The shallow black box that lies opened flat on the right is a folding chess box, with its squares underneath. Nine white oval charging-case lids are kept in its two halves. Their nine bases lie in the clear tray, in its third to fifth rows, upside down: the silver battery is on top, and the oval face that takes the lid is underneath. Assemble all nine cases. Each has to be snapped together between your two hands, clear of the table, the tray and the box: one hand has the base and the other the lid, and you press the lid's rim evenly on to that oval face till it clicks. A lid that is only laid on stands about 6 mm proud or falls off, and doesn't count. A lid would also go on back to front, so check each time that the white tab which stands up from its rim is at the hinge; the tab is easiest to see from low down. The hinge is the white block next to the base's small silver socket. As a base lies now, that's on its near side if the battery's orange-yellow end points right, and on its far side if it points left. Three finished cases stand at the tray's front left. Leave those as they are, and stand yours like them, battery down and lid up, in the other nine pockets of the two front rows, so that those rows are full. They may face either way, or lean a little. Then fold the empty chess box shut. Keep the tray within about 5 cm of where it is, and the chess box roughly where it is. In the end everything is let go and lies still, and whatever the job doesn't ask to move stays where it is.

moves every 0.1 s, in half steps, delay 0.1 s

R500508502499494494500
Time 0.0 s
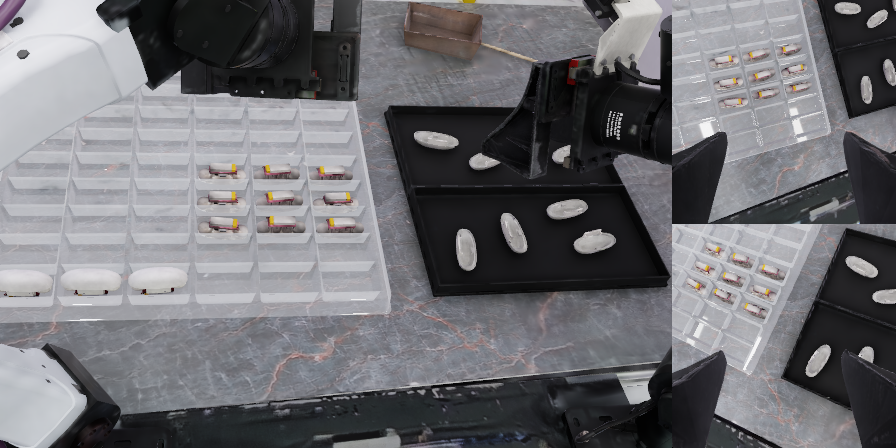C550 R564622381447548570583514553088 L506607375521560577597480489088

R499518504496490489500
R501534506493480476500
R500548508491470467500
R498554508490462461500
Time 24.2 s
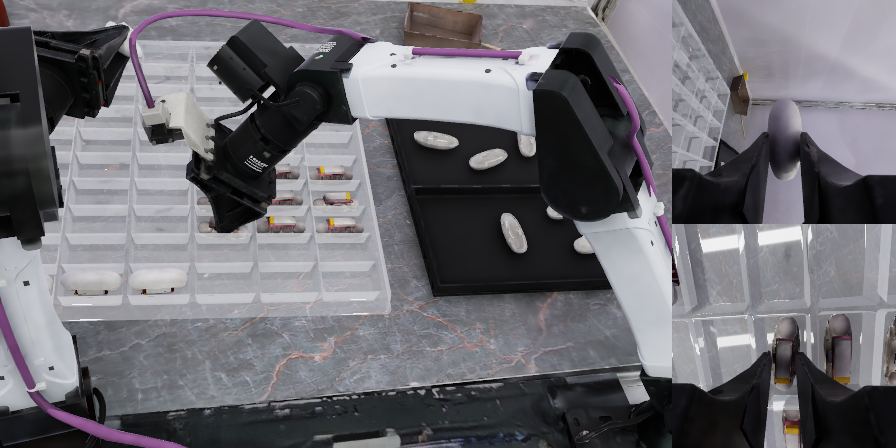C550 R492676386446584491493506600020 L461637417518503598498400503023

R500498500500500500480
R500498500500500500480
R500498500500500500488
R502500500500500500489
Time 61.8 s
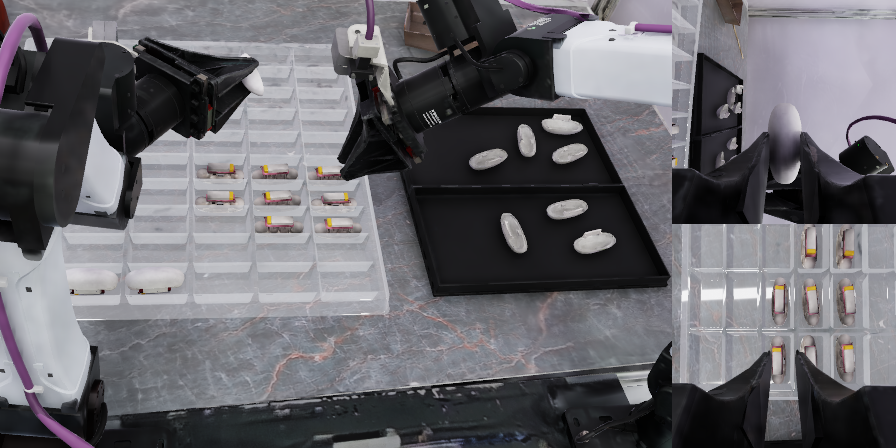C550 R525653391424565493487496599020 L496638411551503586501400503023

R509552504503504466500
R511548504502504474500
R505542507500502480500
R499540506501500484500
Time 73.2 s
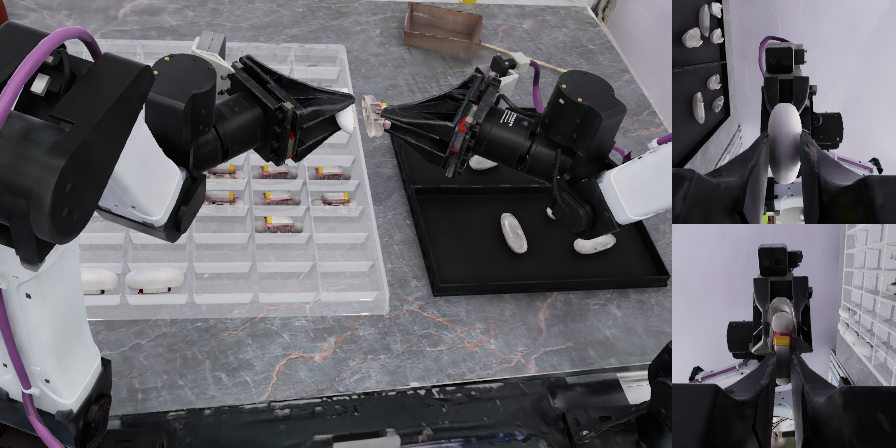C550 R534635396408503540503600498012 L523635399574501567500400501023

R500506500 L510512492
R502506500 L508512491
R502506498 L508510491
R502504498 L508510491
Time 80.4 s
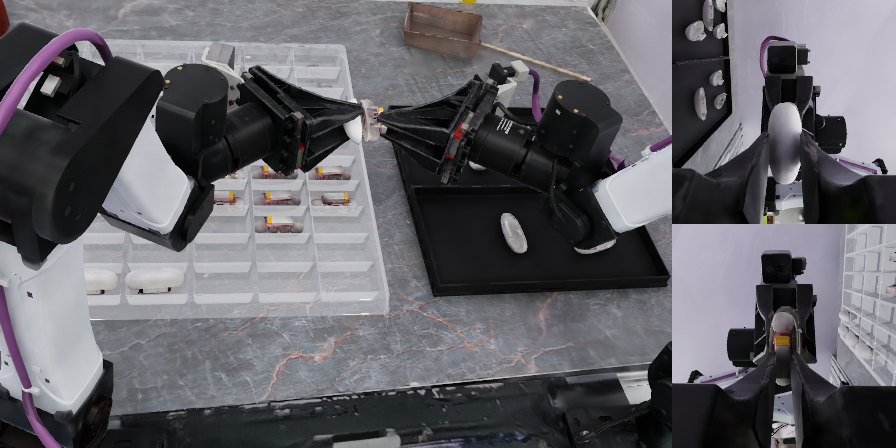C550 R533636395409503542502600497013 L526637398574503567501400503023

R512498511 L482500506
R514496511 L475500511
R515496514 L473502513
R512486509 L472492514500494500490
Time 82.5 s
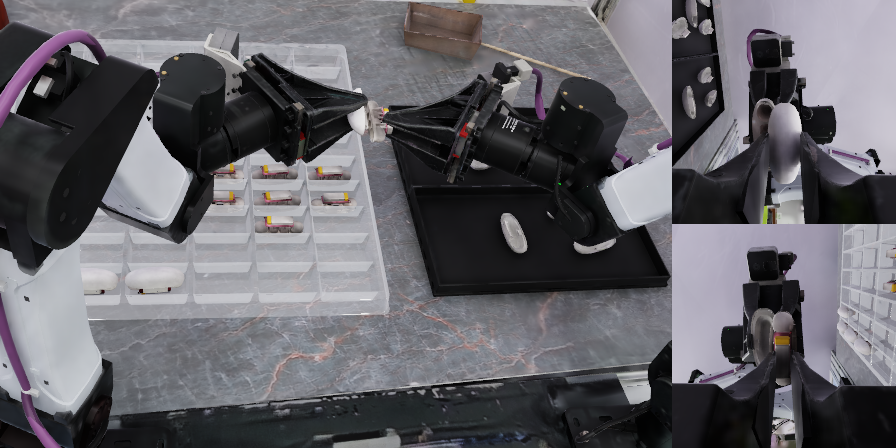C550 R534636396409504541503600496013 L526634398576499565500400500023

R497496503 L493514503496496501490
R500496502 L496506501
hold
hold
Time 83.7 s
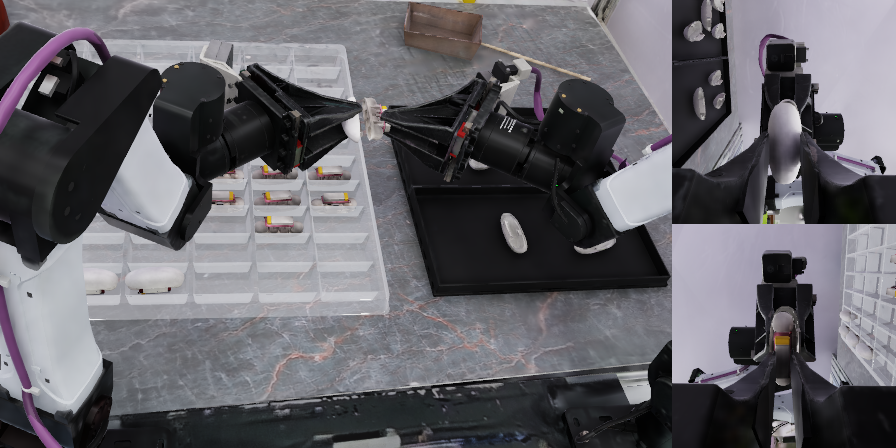C550 R534636396409502542501600498013 L525637398574502567501400503023

R491500494 L510498494
R491500492500496498490 L514498493500504500490
R492500490 L517498489
R489498483500492500490 L522496484500510500490
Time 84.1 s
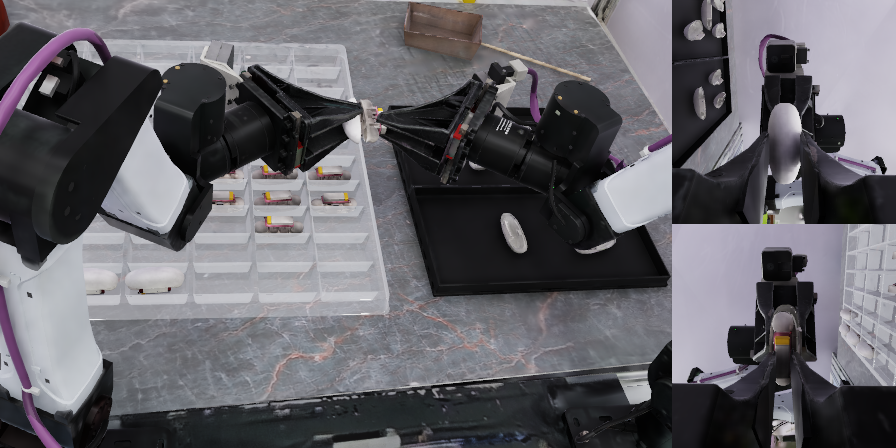C550 R533636395409502541501600498013 L526637398574502567501400503023

R483498476500488500490 L529496478502514498490
R474496460500480500490 L543494464502522498490
R467494446502474500490 L556492449502530498490
R466494448502474500490 L556492451502530498490
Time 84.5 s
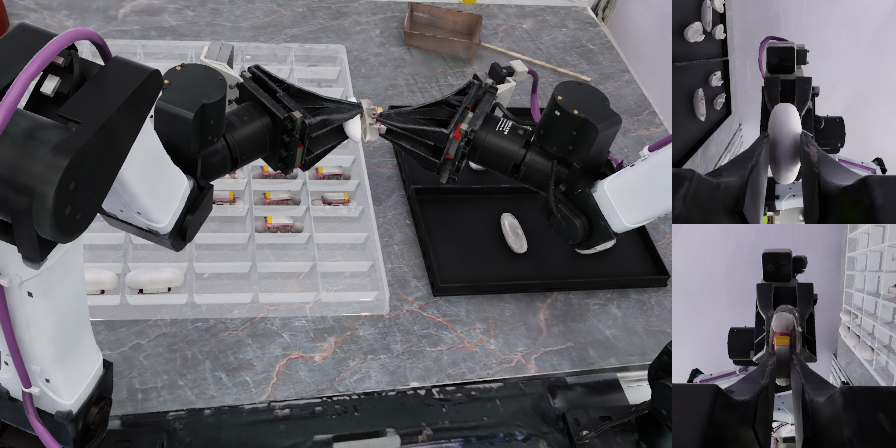C550 R533636395409502542501600498013 L526637398574502567501400502023

R468494448500474500490 L554492450502530498490
R477496462500480500490 L541494464500522500490
R483498474500486500490 L532494474500516500490
R486498479500490500490 L527496479500512500490
R491500486500492500490 L520496484500508500490
R493500492500496498490 L515496489500506500490
R497500497498498498490 L512498492500504500490
R500502500498500498490 L507498497500500500490
R500502500 L507498497
R503502503498500498490 L502498500
R507502506498502498490 L500498502500498500490
R505502505
R505502505 L500498500
R503502503 L502498498
R503502503498500498490 L503498497500502500490
R502502500 L505496497
R502500498500498500490 L505496495
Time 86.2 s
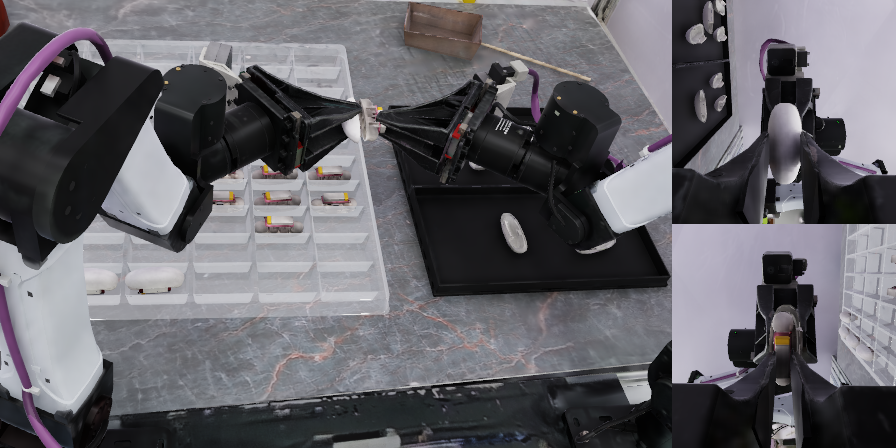C550 R533636395410502543501600498013 L525637398573502568501400503023

L505496497
L505496497
R500496498 L505496497
R500496498 L505496497
L505496497
L505496497
L505496497
L504496499
L502496498
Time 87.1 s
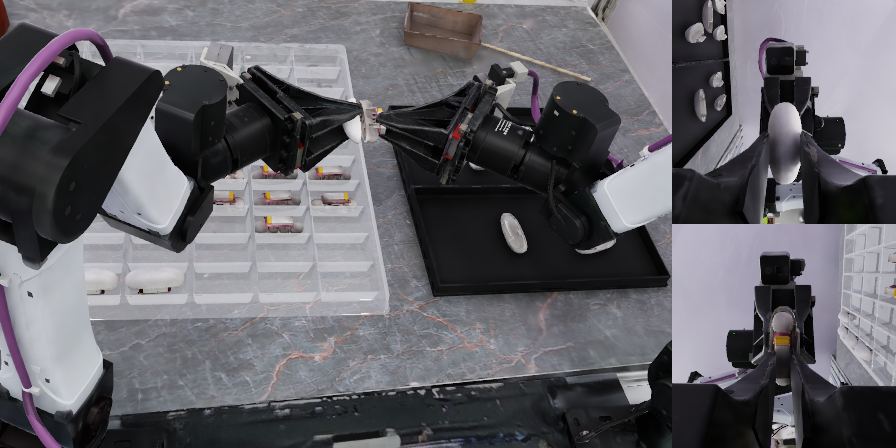C550 R533636395410503543502600497013 L526637398574502568501400503023

hold
hold
hold
hold
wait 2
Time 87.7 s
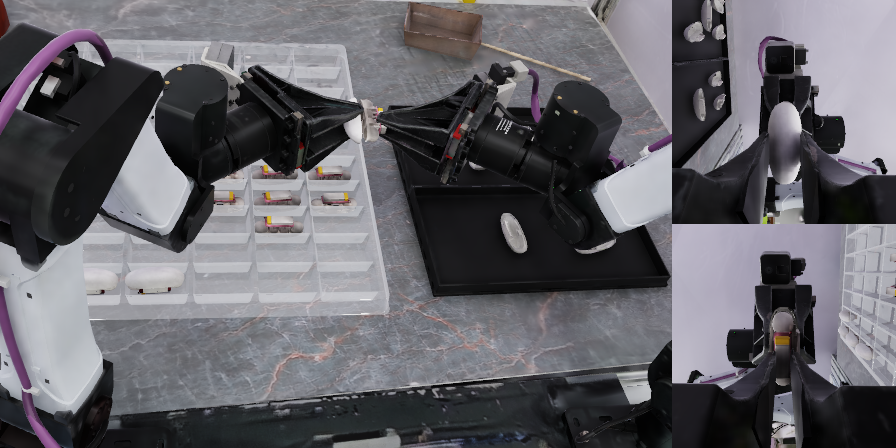C550 R533636395409502542501600498013 L526637398574502567501400502023

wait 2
R502500502 L498500502
R505500505 L495500503
R509500508 L489500506
R512500509 L484500509
R516502512 L477498509
R515504514 L475496511
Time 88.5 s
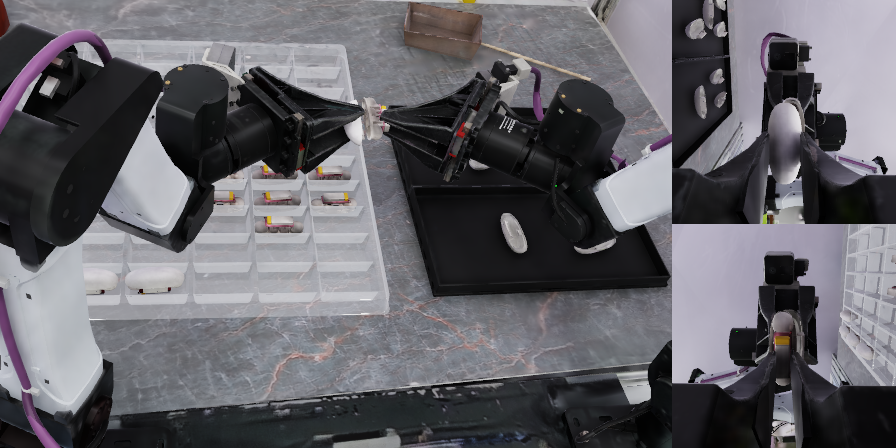C550 R534636396409501542501600499013 L526637397575503567501400503023

R512496511 L477486513
R507486506 L481478510
R502486502 L488478508
R502488502 L488476510
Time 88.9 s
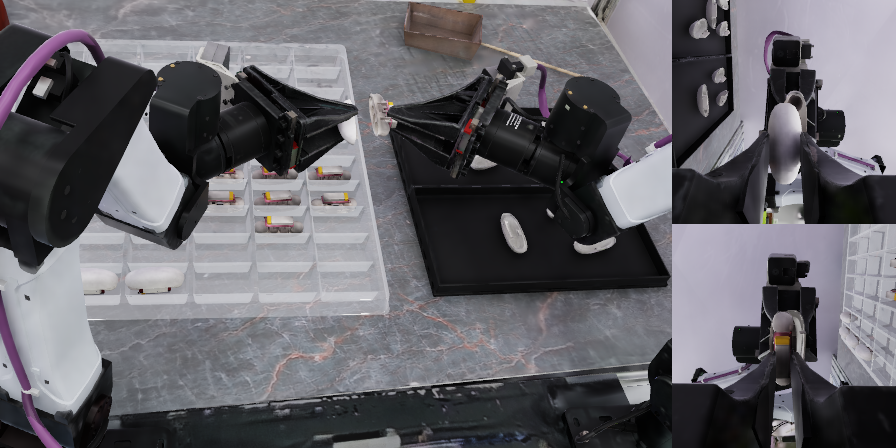C550 R536635397409501542500600499013 L525638398575504566501400505023

R498496500 L492486510
R495502497 L496494509
R493506496 L498498510
R493508496495502497490 L500500510
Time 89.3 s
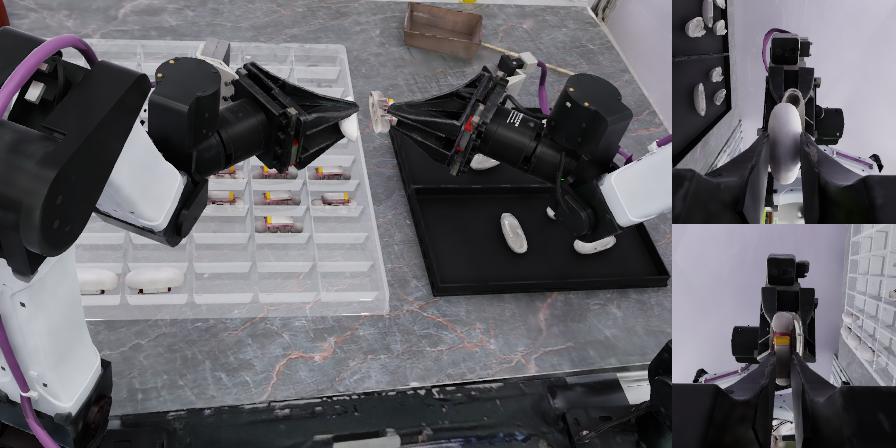C550 R535634397409500541500600500013 L525636397575504566501400504023

R491510494 L500502508
R491512494 L502504509
R493514496497504497490 L500504508
R494514499497504497490 L498506510
R496514501497504497490 L496506511
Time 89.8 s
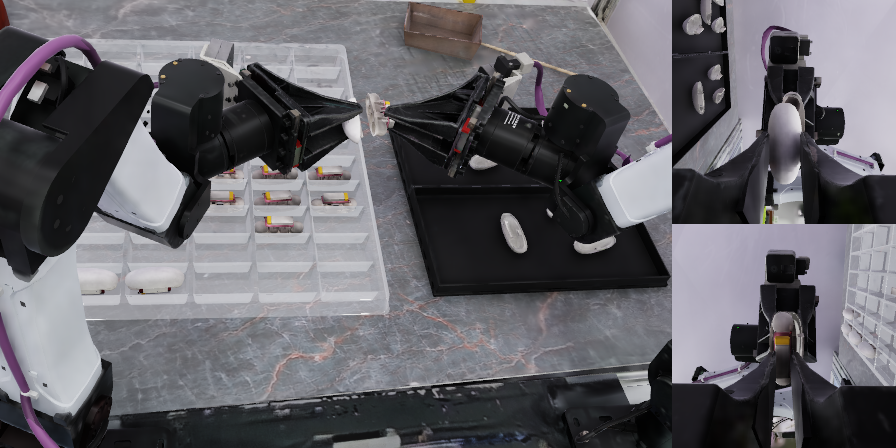C550 R534634396408500540500600500013 L526636397575503566501400504023

R498514502495504497490 L496506511
R498512502497504497490 L496506511
R498512502497504497490 L496506511
R498510502497504497490 L496504509
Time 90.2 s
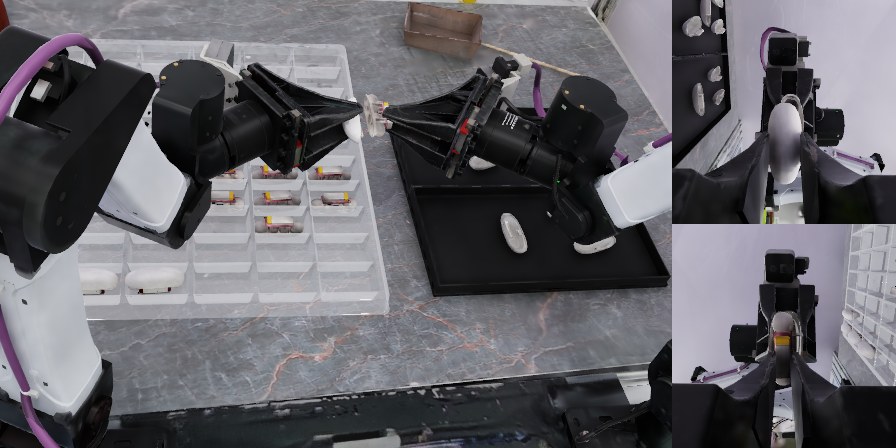C550 R534635396408501540500600499013 L526636397575503566501400503023

R500510500497504497490 L496500507
R502510500 L497498503
R502510498 L498498502
R502510498
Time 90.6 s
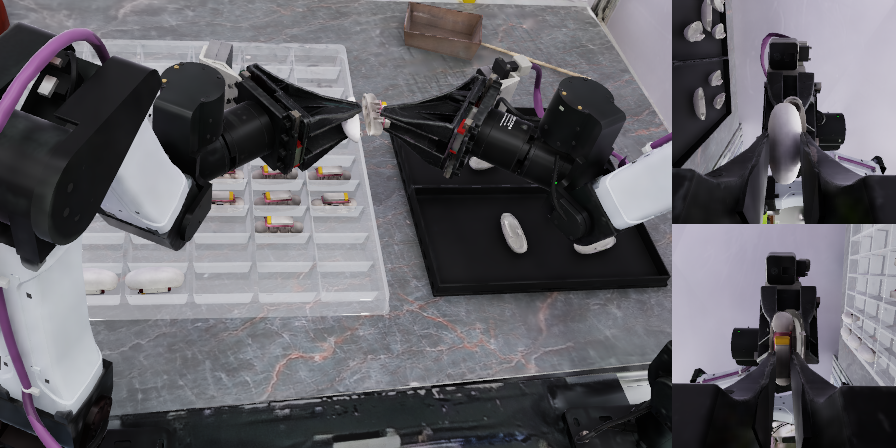C550 R534635396409501542500600499013 L525637398574502567500400502023

R503510497
R501510496
R501508496
R501506496
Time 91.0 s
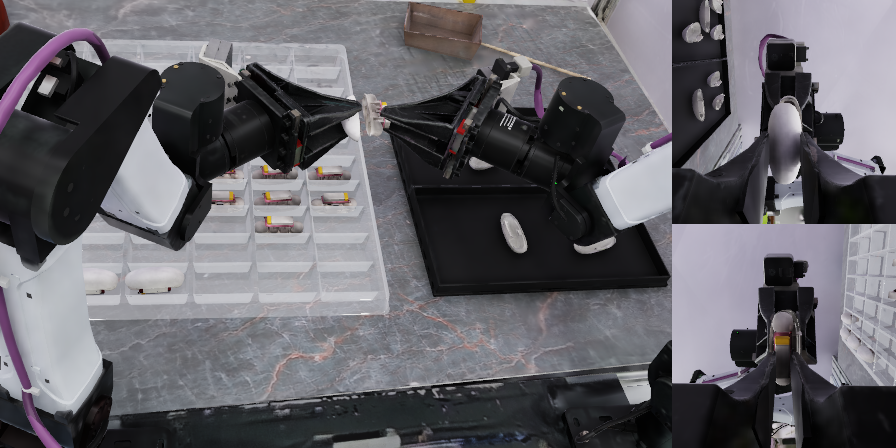C550 R534635397409501542501600499013 L525636398574501567500400502023

R501504496
hold
hold
R500496498
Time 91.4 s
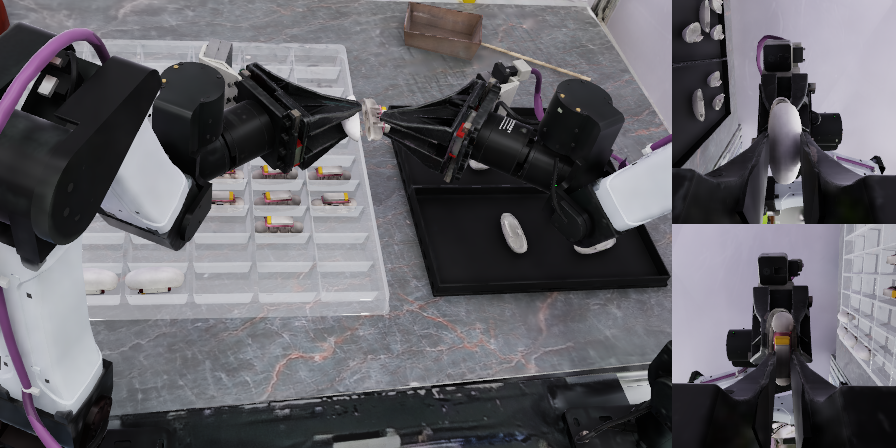C550 R534636396409503542502600497013 L525636398574501567500400502023

R500496500
R500496500
R500496500
hold
R500496500
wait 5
R498496498
R498496498
R497496497 L502500498
R495496497 L504500499
R493496494 L507500495500502500490
R493496494502498500490 L510500494
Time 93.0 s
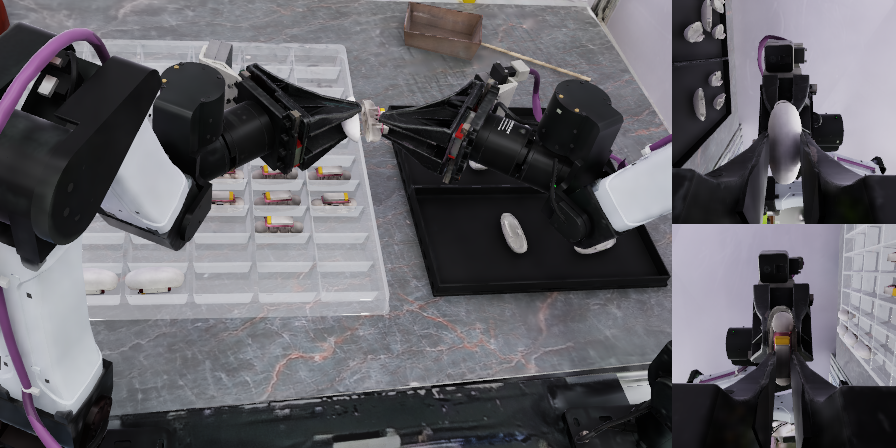C550 R533636396409503542502600497013 L525637398574502567501400503023

R493496492 L514498491500504500490
R491496492502498500490 L517498489500506500490
R493496494 L515498489500506500490
R495494495 L515498489500506500490
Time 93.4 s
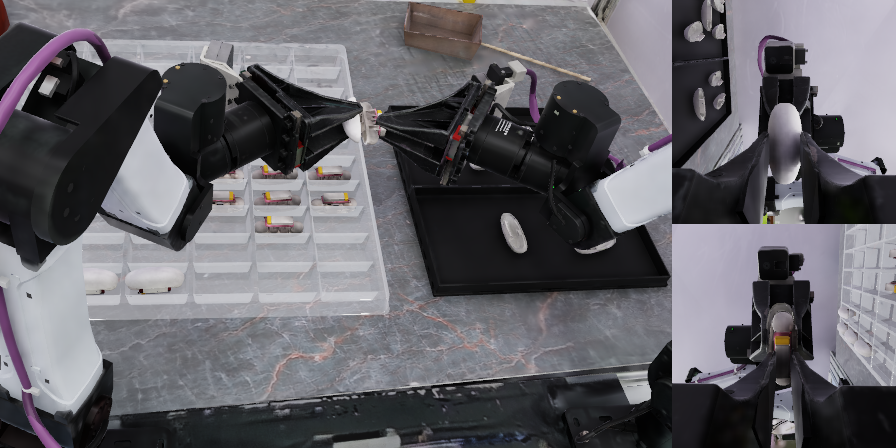C550 R533636395409503541502600498013 L526637398574502567501400503023

R495494495 L515498489500506500490
R495494495 L515498489500506500490
R495494495 L515498489500506500490
R495494495 L515498489500506500490
R495494495 L515498489500506498490
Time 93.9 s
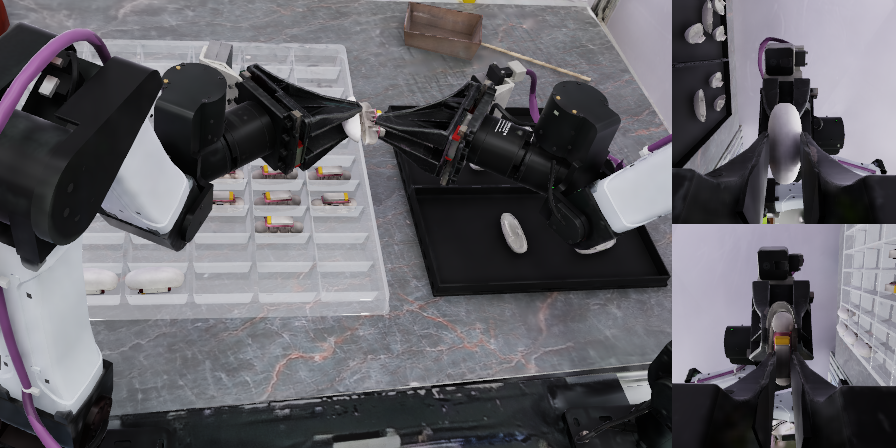C550 R533637395409503541502600498013 L525637398573502568501400503023

R495494495 L513498488500508498490
R495494495 L513498488502508498490
R495494495 L513498488502508498490
R503496503500500502490 L503498495500504498490
R510496510500502502490 L496500501500502500490
R514496513 L489500502
R519496516 L485500505
R522496519 L480498506
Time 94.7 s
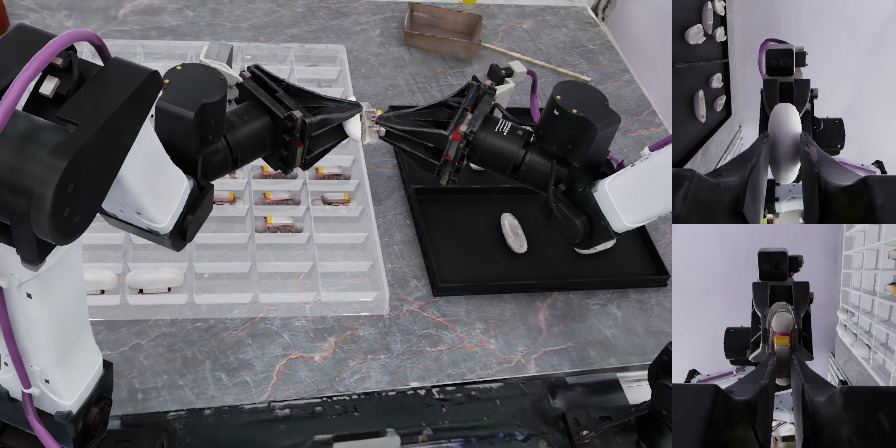C550 R533637395409503541502600498013 L526637398573502568501400503023

R524496522 L476500509
R522488521 L477490509
R519478518 L479478512
R513480515 L485478511
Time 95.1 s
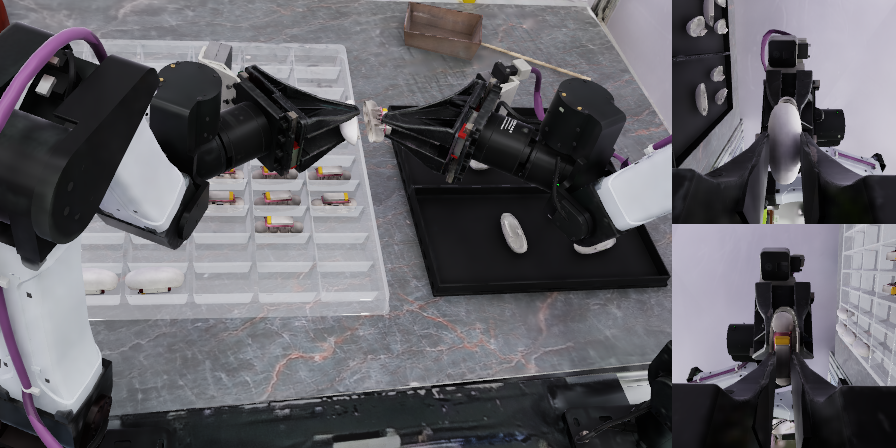C550 R534636396409503541502600498013 L525637397576503565501400504023

R511484515 L485472511507496497490
R505496515 L489470512509494498490
R501504515 L494474511509494496490
R499506514 L496476511509494496490
